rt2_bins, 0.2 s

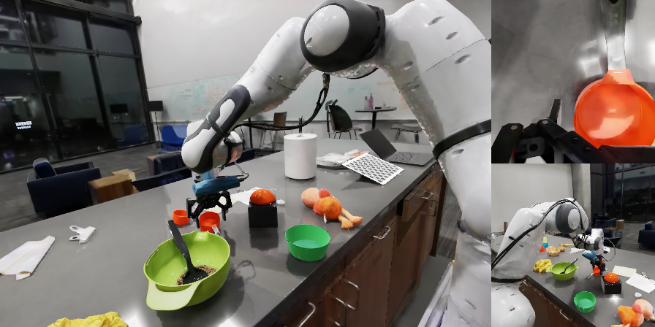R 650 104 20, 0 0 -100, 27 96 0, 88. Camera 10 467 413, 74 -62 -25, -65 -76 -7

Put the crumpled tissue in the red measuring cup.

0 128 128 128 128 128 128 1
